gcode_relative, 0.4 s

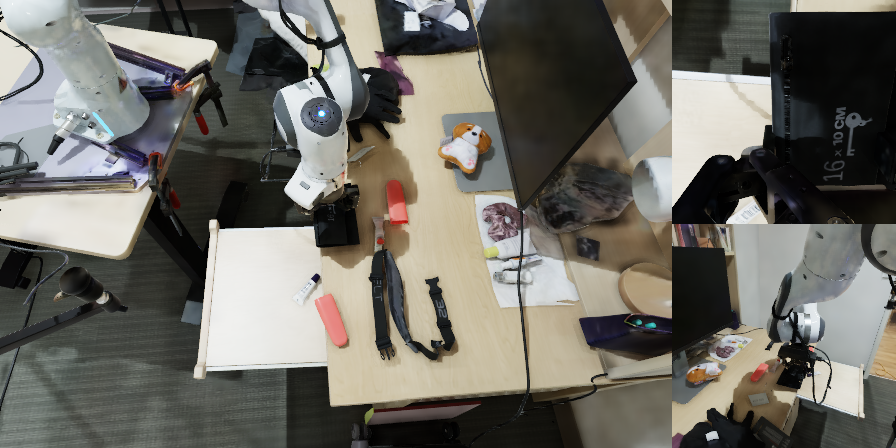R 538 -149 30, 1 1 -100, 96 29 2, 67. Camera 638 -613 919, -8 44 -89, 98 18 0

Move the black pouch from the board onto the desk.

G91 G1 X-0.3 Y-0.2 Z-15.0 A-0.3 B0.0 C-0.2 S27.1
